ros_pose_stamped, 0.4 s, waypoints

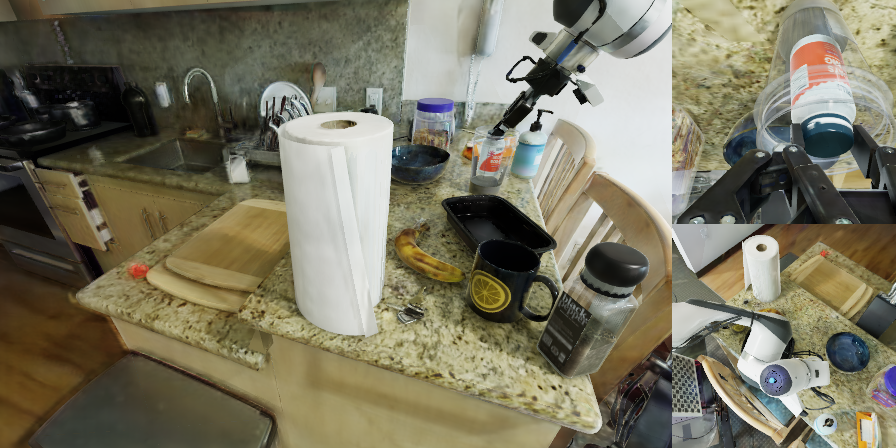R 642 -180 159, 44 23 -87, -47 88 0, 39. Camera 248 589 388, 69 -50 -52, -60 -80 -3
pose: {position: {x: 0.6421, y: -0.1800, z: 0.1588}, orientation: {x: -0.234, y: 0.938, z: 0.061, w: 0.248}}
gripper: {position: 0.0392}

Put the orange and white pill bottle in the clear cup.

pose: {position: {x: 0.6467, y: -0.1796, z: 0.1618}, orientation: {x: -0.234, y: 0.938, z: 0.062, w: 0.250}}
gripper: {position: 0.0231}
